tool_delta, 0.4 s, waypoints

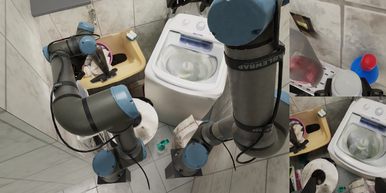R 135 341 516, -5 87 49, 100 0 9, 88. L -423 777 548, -46 76 -47, -72 -1 70, 45. Camera 1874, -1 87 49, 100 1 0

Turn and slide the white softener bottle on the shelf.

L492517496518500479459
